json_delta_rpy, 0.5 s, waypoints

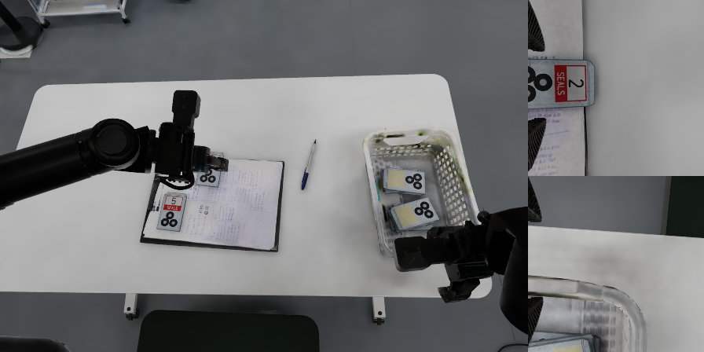R 275 -498 85, 1 0 -100, 99 10 1, 72. L 519 -5 56, 34 -3 -94, -8 -100 0, 64. Camera 133 -214 858, 41 8 -91, 3 -100 -7

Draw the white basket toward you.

{"right": {"position": {"x": 3.9, "y": 1.0, "z": 27.1}, "rotation": {"roll": 0.0, "pitch": 0.7, "yaw": 0.3}, "grip": 0.77}, "left": {"position": {"x": 0.5, "y": 1.2, "z": 1.3}, "rotation": {"roll": 0.0, "pitch": 0.0, "yaw": 0.2}, "grip": 0.67}}
